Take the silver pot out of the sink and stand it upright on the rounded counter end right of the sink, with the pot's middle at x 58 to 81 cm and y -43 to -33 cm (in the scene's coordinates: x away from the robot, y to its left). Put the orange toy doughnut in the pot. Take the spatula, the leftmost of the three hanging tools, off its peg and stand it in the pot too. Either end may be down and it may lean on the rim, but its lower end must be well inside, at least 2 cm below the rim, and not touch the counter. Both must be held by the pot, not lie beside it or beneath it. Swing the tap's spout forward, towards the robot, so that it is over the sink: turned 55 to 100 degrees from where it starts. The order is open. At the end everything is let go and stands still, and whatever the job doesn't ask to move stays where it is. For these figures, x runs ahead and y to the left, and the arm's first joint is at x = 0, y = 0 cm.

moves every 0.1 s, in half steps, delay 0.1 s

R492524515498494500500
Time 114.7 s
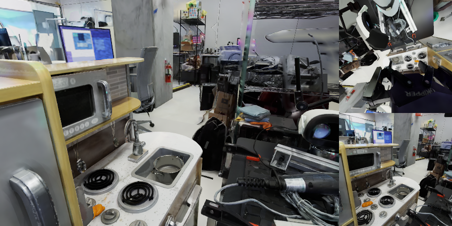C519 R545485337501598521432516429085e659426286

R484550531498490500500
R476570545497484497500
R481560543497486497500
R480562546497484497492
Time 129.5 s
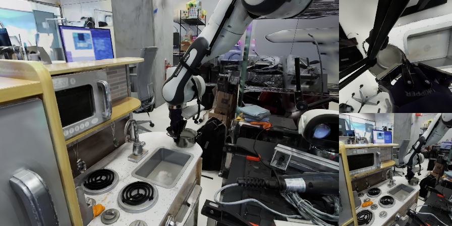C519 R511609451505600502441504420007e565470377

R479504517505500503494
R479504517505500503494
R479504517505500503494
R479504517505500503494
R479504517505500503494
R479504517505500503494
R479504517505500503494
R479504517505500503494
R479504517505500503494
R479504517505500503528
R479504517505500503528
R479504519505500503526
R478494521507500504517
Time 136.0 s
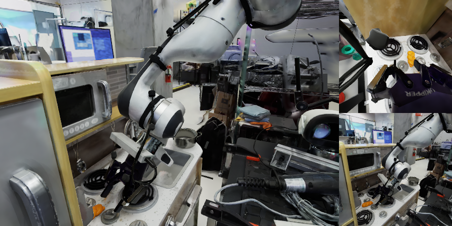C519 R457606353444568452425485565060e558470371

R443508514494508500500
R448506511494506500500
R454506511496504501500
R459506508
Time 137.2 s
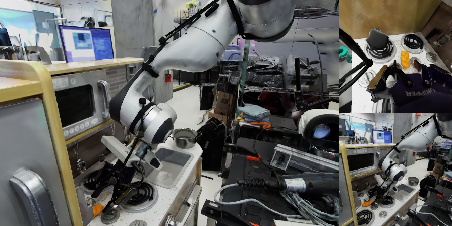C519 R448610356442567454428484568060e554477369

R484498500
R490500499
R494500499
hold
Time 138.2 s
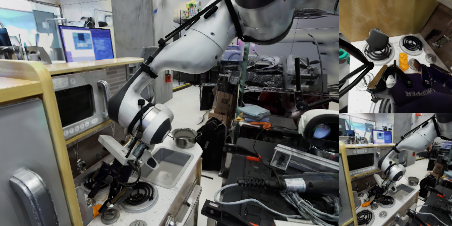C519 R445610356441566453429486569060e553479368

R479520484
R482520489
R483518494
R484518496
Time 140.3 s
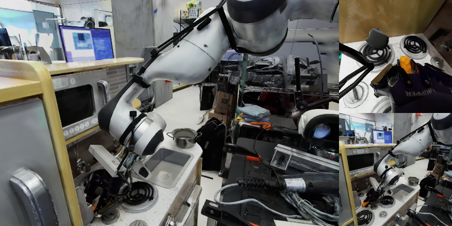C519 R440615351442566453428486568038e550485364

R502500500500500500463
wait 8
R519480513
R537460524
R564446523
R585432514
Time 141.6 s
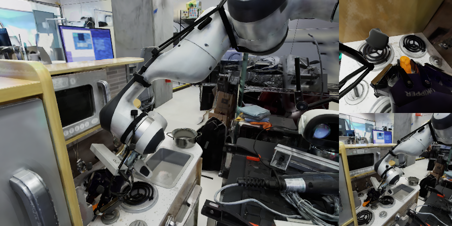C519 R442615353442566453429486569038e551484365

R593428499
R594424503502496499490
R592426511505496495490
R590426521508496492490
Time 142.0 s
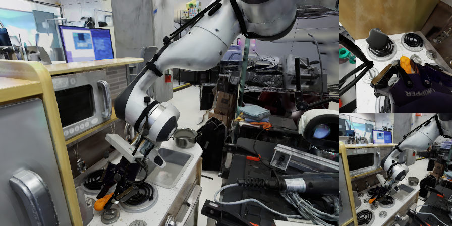C519 R452609358442567454429487569038e557475371

R582428533511494490490
R579434547512494486490
R577438555512494485490
R559450534507494487490
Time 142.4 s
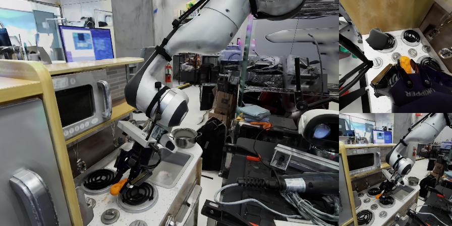C519 R463601368446573458428486568038e562463371

R556454531505494487490
R557460535503494486490
R561462544506494485490
R550466531503494488490
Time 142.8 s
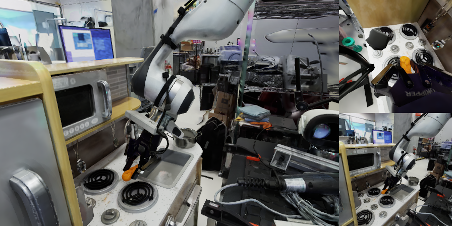C519 R470597378451578462427487567038e564455370

R549470533503494488490
R552474540503494486490
R557478550506494485490
R545480532503494488490
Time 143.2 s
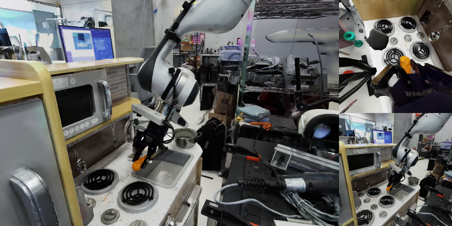C519 R476595388456583465426488566038e565452368

R542482536503494488490
R543486542503494488490
R546488555503494488490
R533488539500496492490
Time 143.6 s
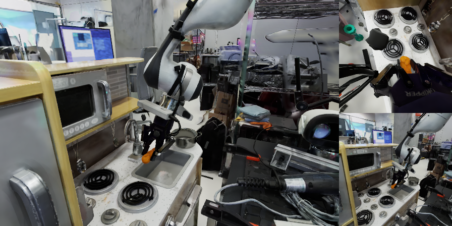C519 R482594395460586468425489565038e565450368

R532490545500496492490
R533492550501496490490
R538494561503494488490
R526494542500494492490
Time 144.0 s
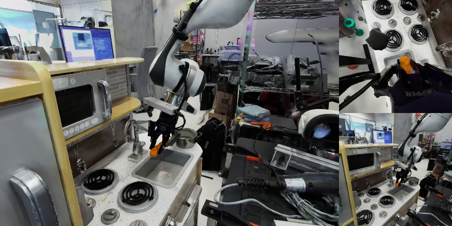C519 R488594405464589471424491564038e566450368

R527496546500496492490
R530500551502496490490
R536504563503496488490
R526506544501496490490
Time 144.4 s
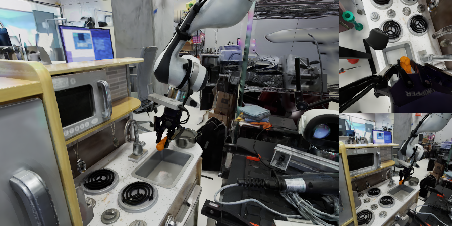C519 R494593415469591474423492563038e567450369

R525508548501496490490
R527512554502494490490
R533512564503494488490
R523512547500496492490
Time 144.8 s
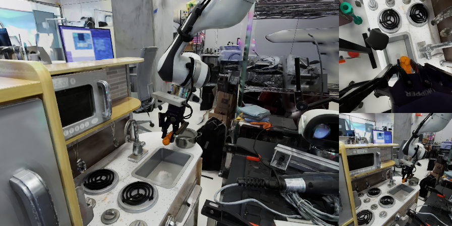C519 R499593425473594477422493563038e567451370

R526514552501496490490
R527514556501496490490
R534514569503496488490
R524514550500496492490
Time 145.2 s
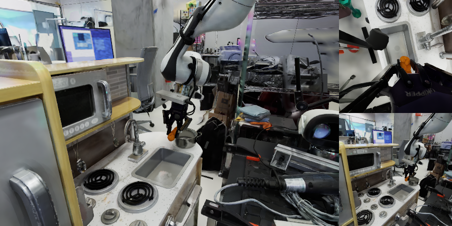C519 R504593435478596481422494562038e567454371

R525514554501496490490
R528516559501496490490
R533516566501496488490
R528516553500496492490
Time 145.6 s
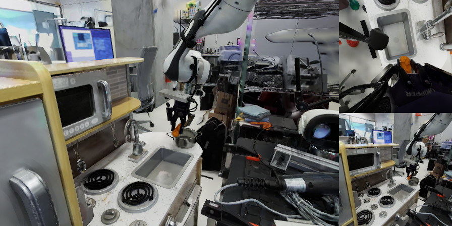C519 R509593445483597484421496561038e567457373

R523516547500496492490
R519516538498496493490
R518516536498498493490
R517514531497498495490
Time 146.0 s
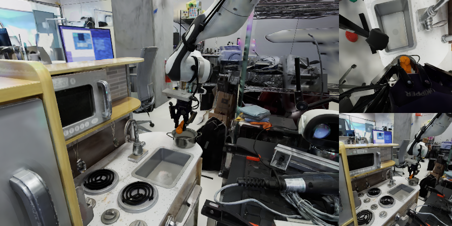C519 R513594453487598487420497560038e567461375

R516514525497498495490
R513514520497498497490
R511514515495498497490
R511512513495498497490
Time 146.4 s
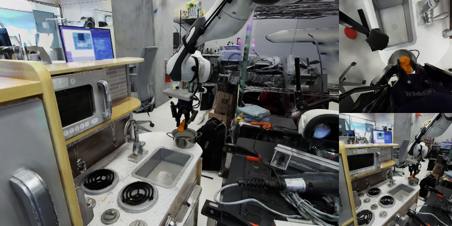C519 R515594458488599489420497560038e567463376

R511512513495498497490
R511512513495498497490
R511512507495498497490
R508512502494498499490
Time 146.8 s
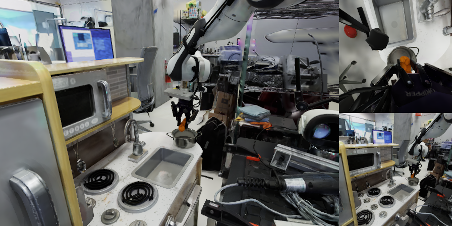C519 R517594461490599490420498560038e567465377

R505512497494498499490
R503512495494498499490
R503512495494498499490
R503510495494498499490
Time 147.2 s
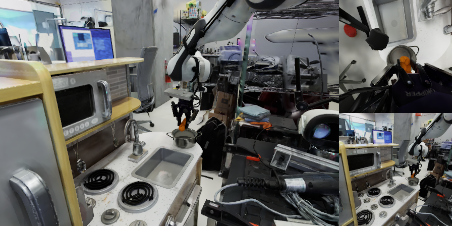C519 R517594461490599490420498560038e567466377

R503510497
R500506498
R499504498
R497500497
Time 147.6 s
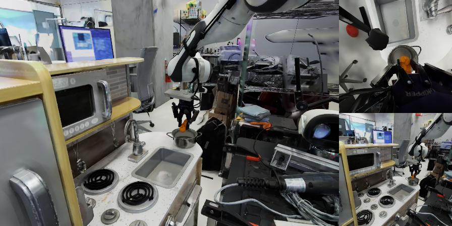C519 R518596461491599488420500559038e567467378

R495498497
R497498497
hold
hold
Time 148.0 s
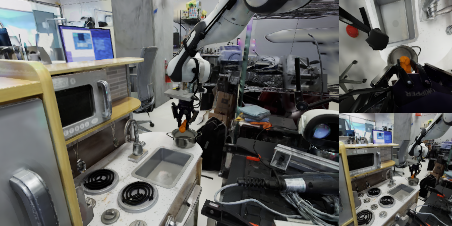C519 R517596461491599487419500559038e567468378

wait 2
R500526498
R500548498
R500550498
R499558504
R496554509
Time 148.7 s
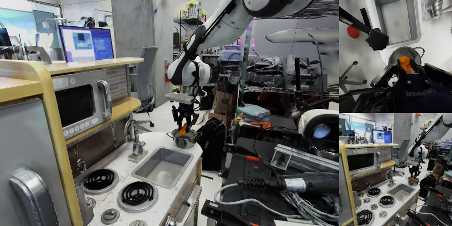C519 R518600459491599485419502559037e567470379

R495550513
R492544515
R492538515
R492532515505500503490
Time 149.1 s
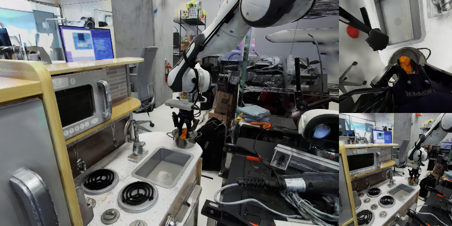C519 R518607459492598485419502559037e567475380

R492528515505500503490
R494526515506500501490
R494526515506500501490
R493526513506500501490
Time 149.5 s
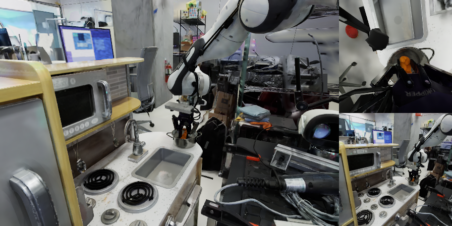C519 R518610459492598485419502559037e567478380

R493520513506500501490
R495516513506500501490
R495510513506502501490
R495508513506502501490
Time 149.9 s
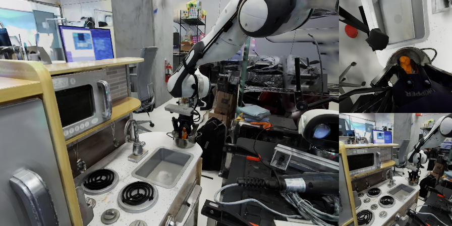C519 R518612459492598485419503559037e567480381

R495506513506500501490
R495506511506500501490
R496506509
R497506505
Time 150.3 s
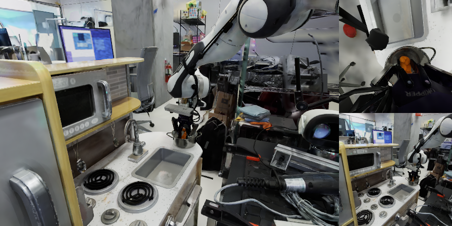C519 R518612460491599486420501559037e567480381

R498506501
R500506500
R500506498
R500506498
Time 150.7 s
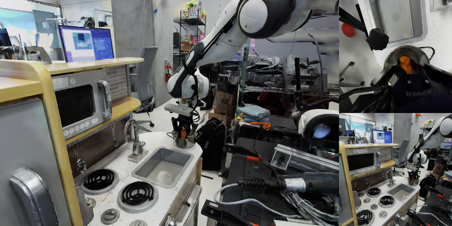C519 R517612461491599487420500559037e567480381

R500506498
R500506498
R500506498
R500506498
R500506498
R500506498
R500506498500500500514
R500506498500500500510
R500506498500500500510
hold
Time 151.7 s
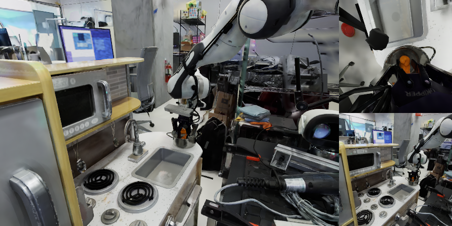C519 R518614461491599487420500559046e567481381

R498490501
R495484503
R497482503
R500486500
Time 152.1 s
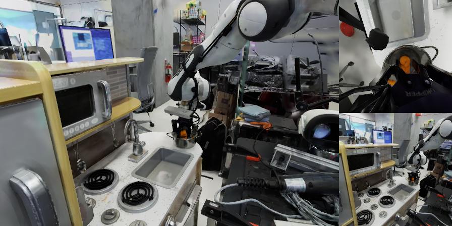C519 R517615461491599488420500559048e567482381

R503490495
R504492493
R504492493
R506458493
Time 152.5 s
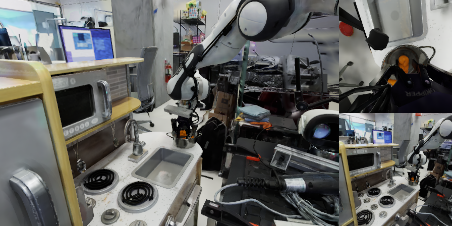C519 R517614461491599488419499559048e567481381

R506422493
R508392494
R511374488
R514406485
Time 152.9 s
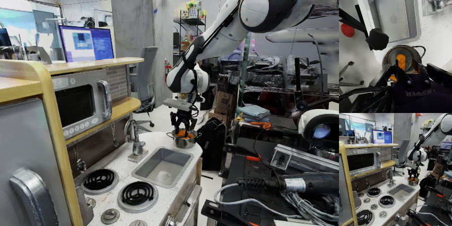C519 R515604463489599488420499559048e567476380

R518446480
R520484478
R520506480
R516512486
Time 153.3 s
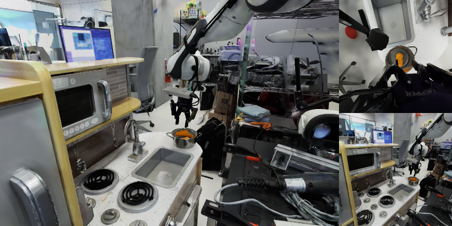C519 R516594462488598487420499560048e568467379

R513508491
R509502498
R504498501
R503496505
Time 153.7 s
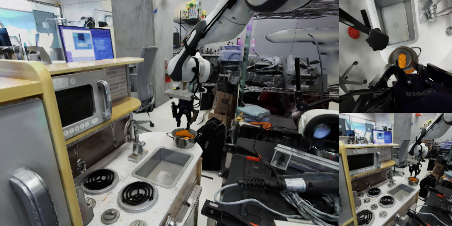C519 R517595460491599486420501560048e568467378

R501498504
hold
hold
hold
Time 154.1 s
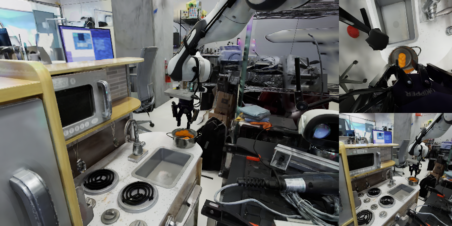C519 R518595460491599487419500559048e568466378

hold
R496502499e500500500
R491502494497502503500e500500500
R484502483496504507500e497498497
R473504470493506511500e493496494
R459502457488510515500e490494491
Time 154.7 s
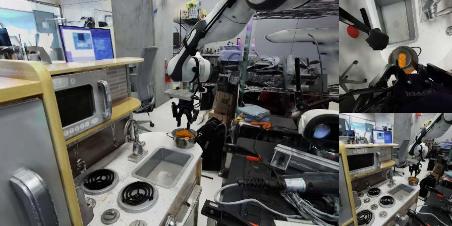C519 R517595459490599486420500560048e567466377

R450502446487512519500e489490487
R444498438484512523500e486488484
R439496433483512525500e484484481
R436494428481514526500e485482480
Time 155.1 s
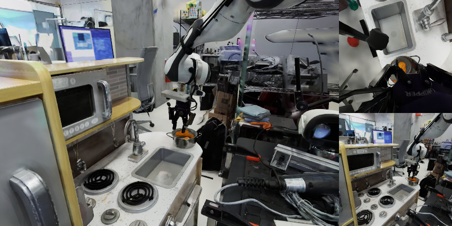C519 R510596452482597481424499566048e566465376

R433490423480516528500e483480477
R430486420479518532500e482478475
R428482418479520532500e480476472
R426478417479522534500e481476470
